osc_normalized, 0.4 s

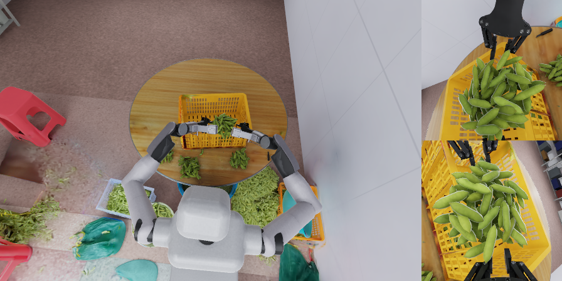R 606 -120 268, 66 53 -54, 72 -22 66, 17. L 610 37 272, 58 -56 -58, -74 -7 -67, 17. Camera -107 -1 1309, 51 2 -86, 9 -100 2

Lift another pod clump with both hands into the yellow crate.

[0.151, 0.005, 0.009, 0.006, -0.060, 0.004, 0.50, 0.145, 0.004, 0.009, 0.006, -0.051, 0.004, 0.50]
